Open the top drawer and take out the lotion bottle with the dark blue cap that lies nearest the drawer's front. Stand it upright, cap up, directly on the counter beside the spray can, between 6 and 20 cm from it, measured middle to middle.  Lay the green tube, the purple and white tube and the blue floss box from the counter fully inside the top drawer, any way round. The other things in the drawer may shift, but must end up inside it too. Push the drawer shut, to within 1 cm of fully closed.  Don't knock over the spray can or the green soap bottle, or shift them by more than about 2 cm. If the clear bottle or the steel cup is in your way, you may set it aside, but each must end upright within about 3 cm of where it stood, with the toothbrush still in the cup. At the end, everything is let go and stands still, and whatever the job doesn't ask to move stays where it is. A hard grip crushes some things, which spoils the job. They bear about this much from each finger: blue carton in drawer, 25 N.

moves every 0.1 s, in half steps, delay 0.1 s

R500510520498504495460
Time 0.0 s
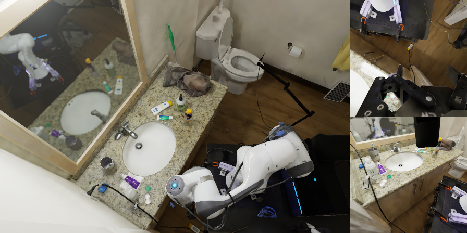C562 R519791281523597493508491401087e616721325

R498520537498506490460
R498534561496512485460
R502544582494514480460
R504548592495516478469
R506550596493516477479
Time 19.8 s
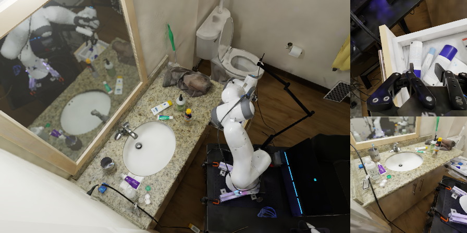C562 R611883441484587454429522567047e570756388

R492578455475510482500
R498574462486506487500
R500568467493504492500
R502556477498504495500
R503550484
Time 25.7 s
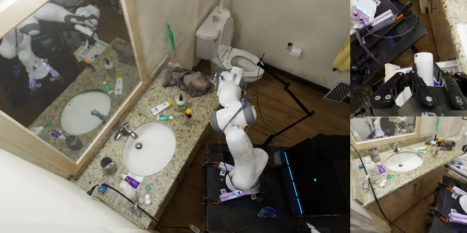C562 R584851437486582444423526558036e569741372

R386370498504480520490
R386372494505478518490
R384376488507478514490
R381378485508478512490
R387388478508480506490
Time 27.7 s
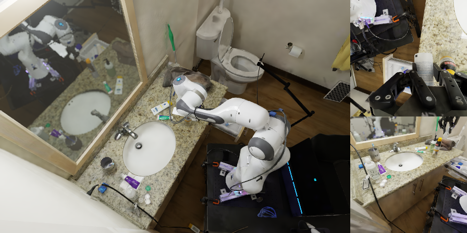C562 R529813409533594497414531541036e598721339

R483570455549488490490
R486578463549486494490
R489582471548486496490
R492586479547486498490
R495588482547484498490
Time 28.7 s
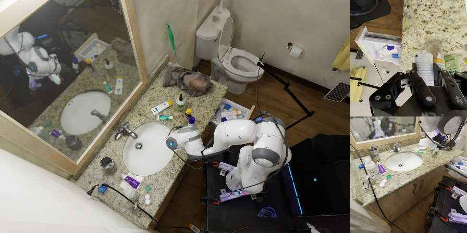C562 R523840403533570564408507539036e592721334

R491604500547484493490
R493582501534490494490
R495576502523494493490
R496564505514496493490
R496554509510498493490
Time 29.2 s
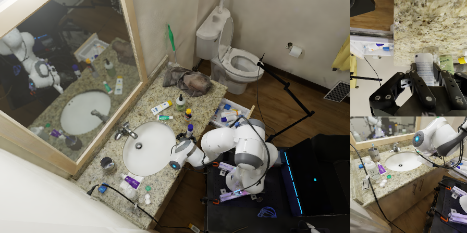C562 R523854402528553580406500534036e575724333

R494548508508498493490
R492542507507498494490
R492538507505498494490
R493536506504498495490
R495534506503498495490
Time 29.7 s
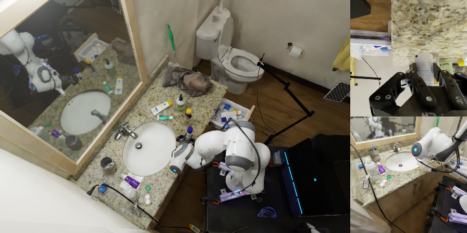C562 R522860402528549583405499532036e567727332

R497532505503498495490
R497532505503498495490
R498526504503500495490
R498522504501500494490
R498516504
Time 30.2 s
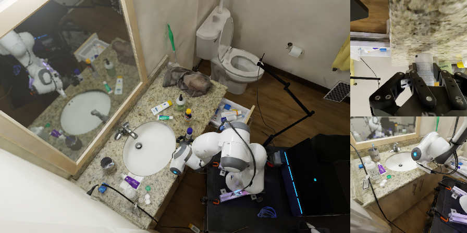C562 R522864402527547584405498532036e563729332

R497512505
R500512504
R500510504
R503510503
R501508503
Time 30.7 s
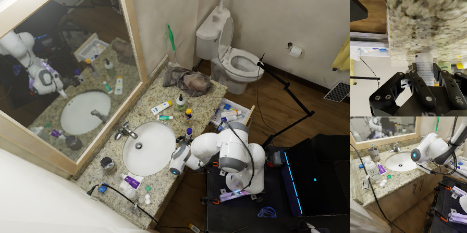C562 R522865402527547584405499532036e561730332

R501504503
hold
hold
hold
R504498500
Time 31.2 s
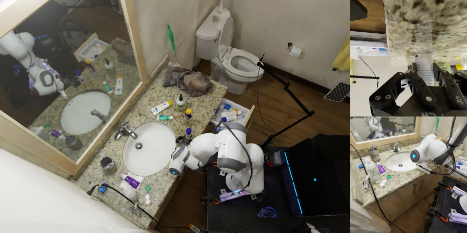C562 R521865403528546584405500531036e560730332

R504498500
R504498500
hold
hold
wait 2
R501498498500500500523
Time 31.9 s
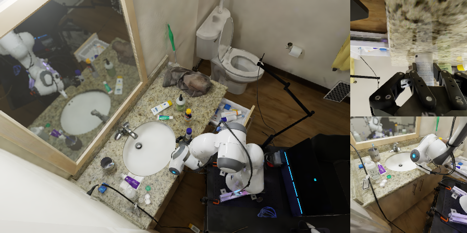C562 R522865403528547584405501532036e560730332

R501498498500500500523
R501498498500500500523
R501498498500500500517
R501498498500500500508
hold
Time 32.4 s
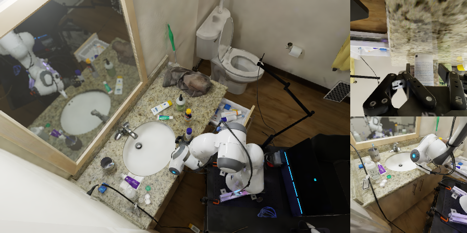C562 R522865403528547584405501532059e560730332

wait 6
R495488482
R490478465
R479460446499500502492
R471444434501502503492
R456432449496516509494
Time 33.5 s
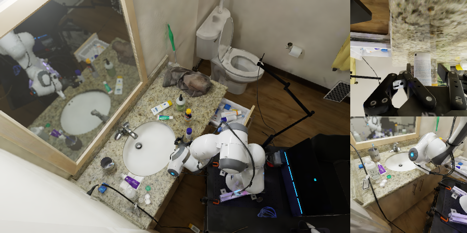C562 R519862397529548583406501533051e562729331

R444426469492530516500
R433432502488540521500
R428444526485544522500
R431462549485546524500
R436478563485546524500
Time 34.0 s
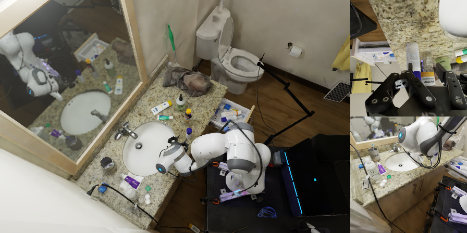C562 R508850393538561570416492553051e567727331

R436490572485546522500
R432502574485546522500
R429514577485546522500
R427520581485544524500
R429524586484544526500
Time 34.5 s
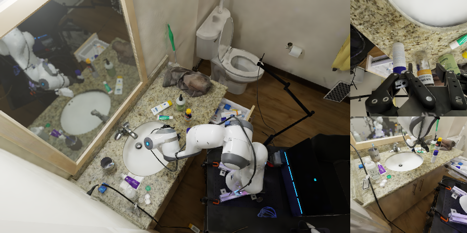C562 R499845405544575548437488577051e564729336

R433524588484544526500
R438522590483542527500
R442522592483542527500
R446524592483542527500
R449524591483542527500
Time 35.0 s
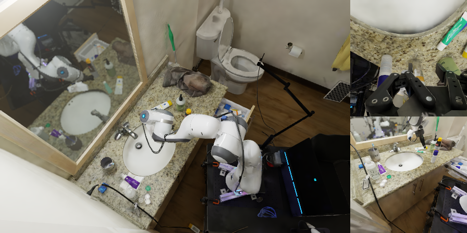C562 R491844419538589525463490592051e558733344

R453526588484538526500
R456528581487534523500
R462530568489530519500
R468532556491524514500
R470532546492520512500
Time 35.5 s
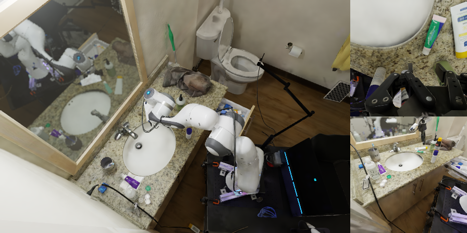C562 R486843432525596509484495599051e555738351

R474532537494518508500
R479532532495516506500
R482532529496514505500
R484532526494512504500
R484532526494512504500
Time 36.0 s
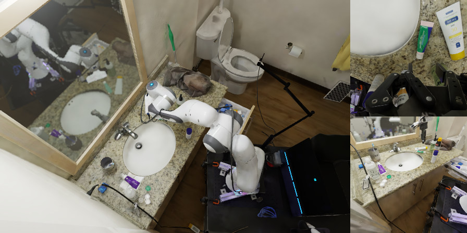C562 R484843437519598504493498600051e554740355

R485532522495510502500
R489534519496510500500
R490534511496506498500
R491534505497504497500
R492534503497504497500
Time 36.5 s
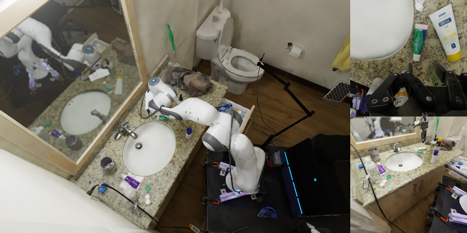C562 R483843440516599502496499600051e553741357

R493534501497504497500
R492534503498504495500
R494530504498504495500
R497522503
R499510502
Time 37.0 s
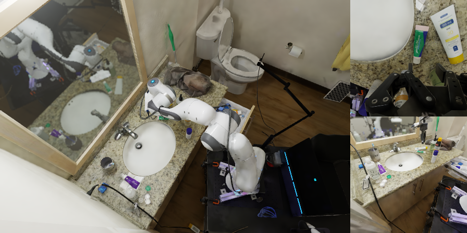C562 R482847440517599501496500600051e552743358

hold
R501492498
R502490496
R503494495
R504496495
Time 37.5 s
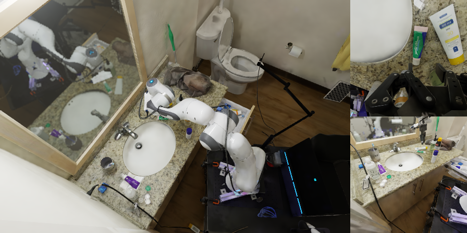C562 R481847441518598501498500600051e551744359

R504498495
R504498495
R504498495
R504498495
R504498495
R513518495500504509500
R523536493501508518500
R527564495502512525500
R531582495502514529500
R530590492502512529500
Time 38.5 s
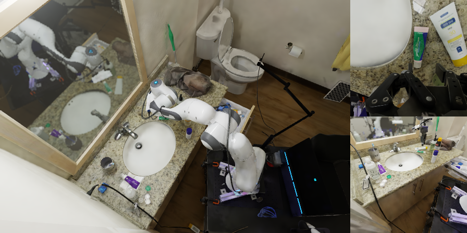C562 R484854440509600499504500600051e553743359

R522586490502506521500
R515578492503502512500
R504562495503498508500
R497556503504496506500
R493544510505496504500
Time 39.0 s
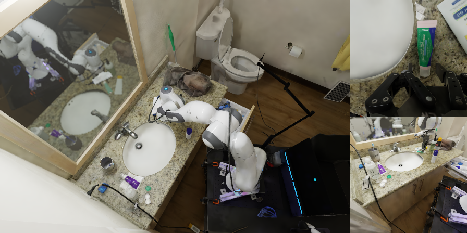C562 R487867437502600498509502600051e554743360

R495534515505496504500
R494524517503496503500
R494518517503496503500
R494514517503496503500
R494512517505496504500
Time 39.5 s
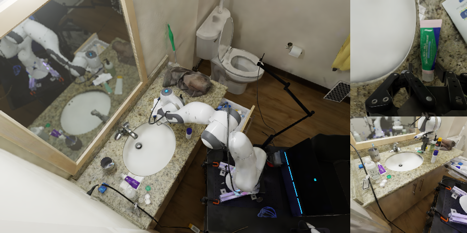C562 R487870437502600498509502600051e553744361

R494512517505496504460
R496512514504496502460
R498510508502498501460
R497506505500498500461
R497502503500500500471
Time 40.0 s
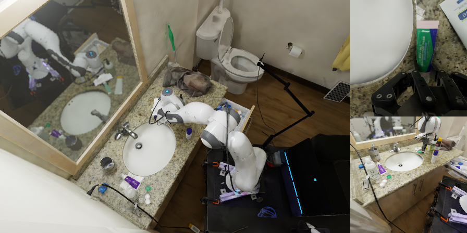C562 R487872439500600500507500600026e552744361

R498500504500500500474
R498500504500500500474
R498500504500500500475
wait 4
R500478500
R501456498
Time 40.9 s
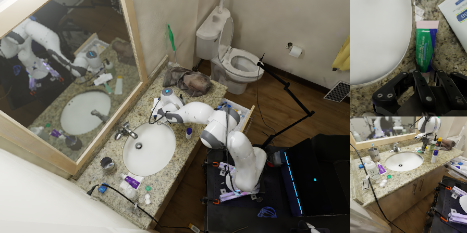C562 R486872439500600500507500600025e553744361

R501412498
R505370494
R511346490
R516336485
R520380481
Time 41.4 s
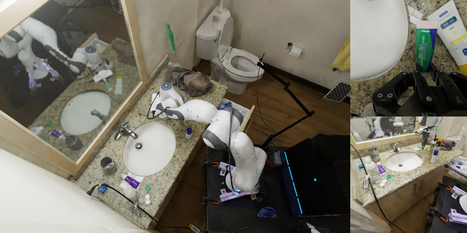C562 R484855442498600500507500600025e556741359

R521428479501502494490
R523470480499502493490
R522492481500502491490
R521496483500502491490
R520496485502504492490
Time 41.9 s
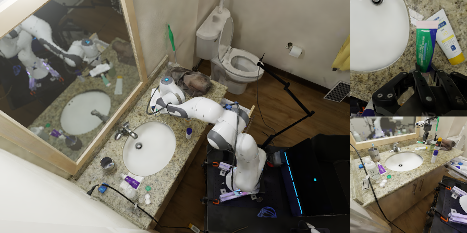C562 R484846441498600500506501600025e559737357

R517494486501504494490
R512494488
R510492492
R507490494
R506492496
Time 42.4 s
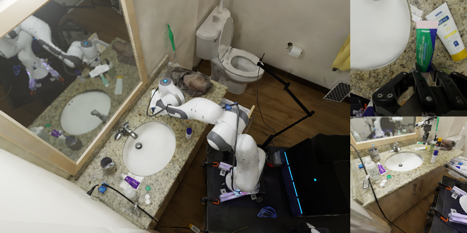C562 R486846440501600500507500600025e559736356

R503494497
hold
hold
hold
R497502501
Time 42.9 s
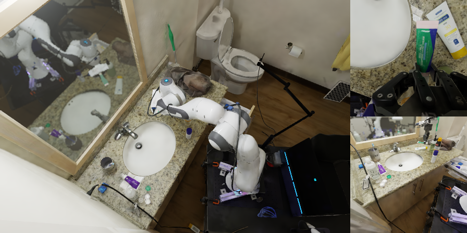C562 R487845439500600500508500600025e562735355

R497502501
R495502502
R497502503
R497502503
R497502503
R497502503
R498480504501498503490
R500458504502496505490
R510414511501490512490
R520376514501486516490
R543350518501482518490
R562342518500480520490
R576364517499480517490
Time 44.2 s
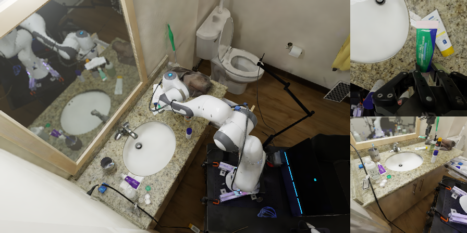C562 R490826442493600502501498600025e569730352

R584392515497480516490
R590432511497480512490
R591460507496482509490
R590478506494482508490
R590492506495484506490
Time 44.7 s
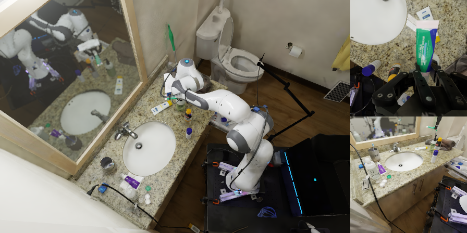C562 R507811447488599502491497600025e581725348

R590500506495484506490
R590506506494486504490
R591514504494486504490
R590520506495486502490
R590526506497488503490
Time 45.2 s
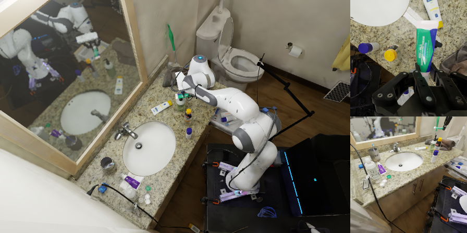C562 R524813451488599499483499599025e587723347

R590530506497488501490
R589534508497488501490
R587536512498488499490
R586538514501490498490
R585542517502490496490
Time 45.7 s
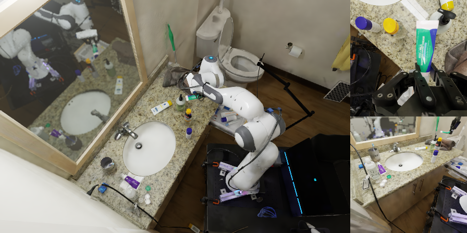C562 R541820452491599494478504597025e590723348

R584544519503490497490
R582546523503490497490
R583550525503490497490
R582552527503490497490
R583554530504490495490
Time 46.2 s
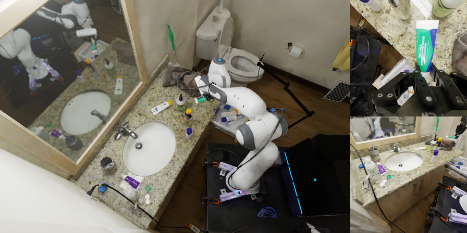C562 R556828454494600493473505596025e591723349

R584556532503490495490
R584556532503490495490
R583558534503490495490
R585558535504490495490
R583558536504490495490
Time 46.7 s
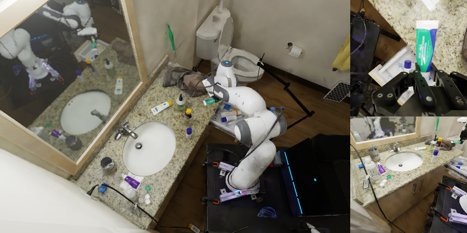C562 R572838456498600492469507595025e591724353

R583560536504490495490
R581560535504490495490
R580562537504490495490
R578564536503490497490
R577564538503492497490
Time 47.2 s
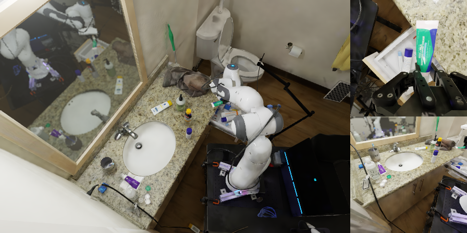C562 R587848459502600492464509593025e589727359

R576566540505492498490
R576568542505490498490
R572572544506490501490
R569572545506488501490
R556580550508488502490
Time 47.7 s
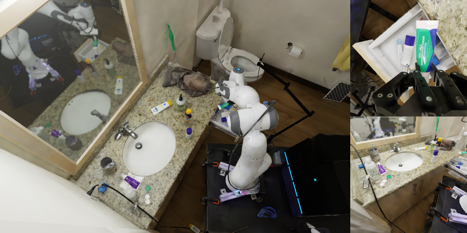C562 R600860463504600493459508591025e586732367

R540588556509486504490
R528592559511486505490
R520596558511488505490
R514600555509490504490
R511598552509490504490
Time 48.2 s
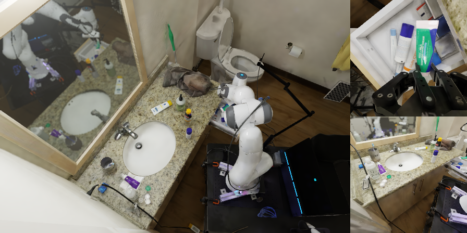C562 R605876467502600497453504588025e584739377

R509574546507492503490
R510566540507494503490
R508556535505496503490
R507552532505498503490
R506548529
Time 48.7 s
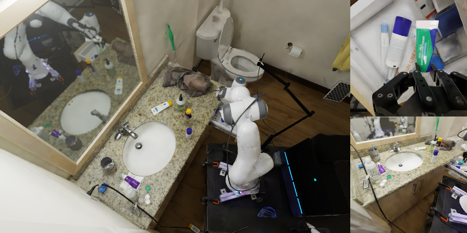C562 R605888469501600498451502587025e583746384

R507542528
R507538528
R508532526
R508530526
R506528525
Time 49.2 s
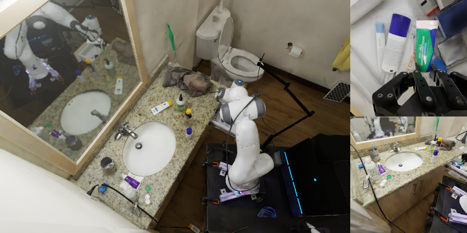C562 R605894470501600498451503587025e583749387

R506528525
R507526523
R507520523
R509516524
R509510524
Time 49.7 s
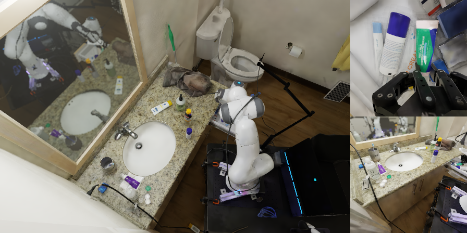C562 R605896470501600498451503587025e583751389

R507508523
R507508523
R505510522
R507510519
R505508513
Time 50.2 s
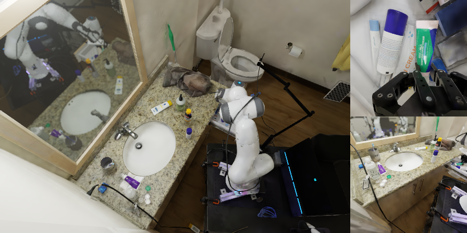C562 R606897472500600499451501587025e583752390

R503506508
hold
hold
R496498498
R499496497
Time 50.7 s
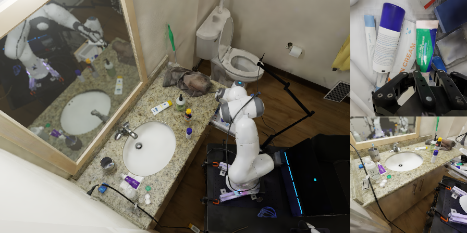C562 R606898473500600500450500587025e584753391

R500496496
R500496496
R500496496
R500496496
R500496496
R500496496
R500496496500500500514
R500496496500500500513
R500496496500500500513
R500496496500500500506
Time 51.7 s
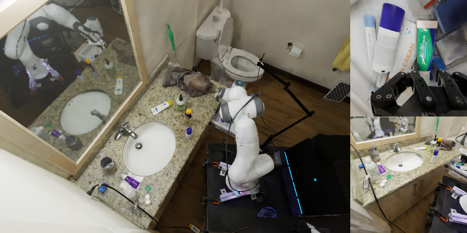C562 R606898473500600500450500587038e584753391

R500496496
R500496496
R500498496
R500498496
hold
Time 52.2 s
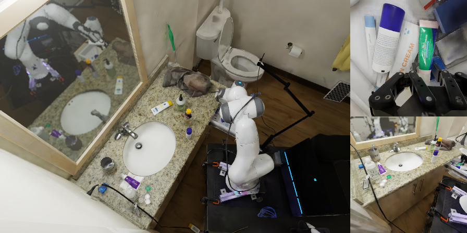C562 R606898473500600500451500587037e584753390

hold
hold
R500478500
R499456502
R496414494500496500518
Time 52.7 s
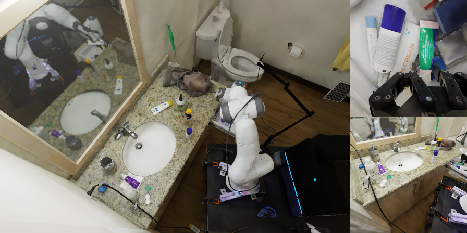C562 R606896473500600501451499587037e584750388

R490382484497494501518
R471362453493484506515
R454356428491476509506
R443360405489468510500
R439364394488462512500
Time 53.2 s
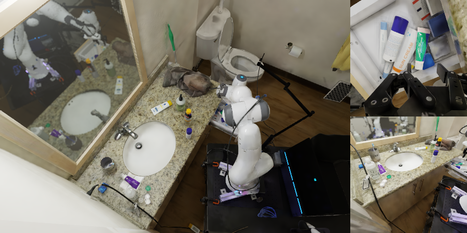C562 R601874469498600500442499581056e586738376

R439368390490460513500
R442368392490458513500
R445374395490458511500
R445380400493460510500
R448398412494464508500
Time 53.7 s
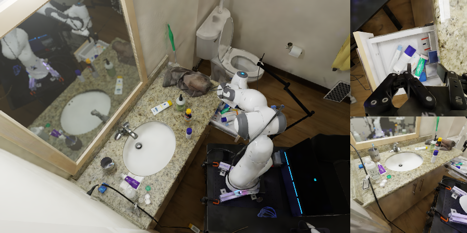C562 R589852451491599493423498563056e594725355

R453414421495468506500
R453430430494470504500
R454438437495470502500
R450446442495470502500
R447450443496470500500
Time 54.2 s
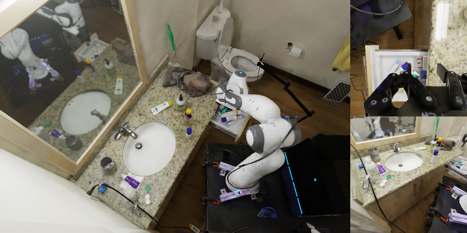C562 R577839437487598487411494546056e602721340

R446452444496472500500
R446456446496472500500
R443460447496472500500
R444462450496472498500
R440468453495472497500
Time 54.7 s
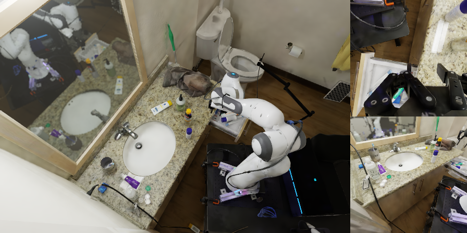C562 R563833425487597482404492529056e606720333

R438472454495474497500
R435476455495474497500
R432482457496474498500
R427486457496476500500
R426486459496476500500
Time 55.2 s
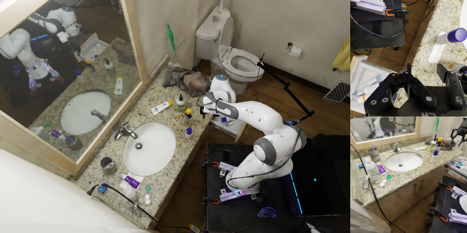C562 R549831415490597477401492510056e606720331

R426490459494476499500
R425492461494476499500
R424496465494476499500
R419500469495478497500
R416504472495478497500
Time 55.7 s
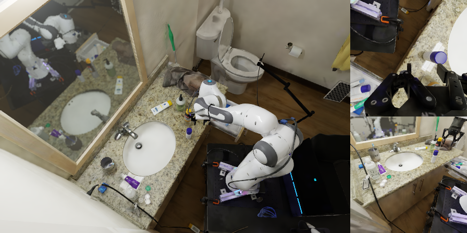C562 R534830404492596474401490493056e603720332

R414506476495478497500
R411506478495478497500
R409506482496478498500
R409506482496478498500
R405508480498480499500
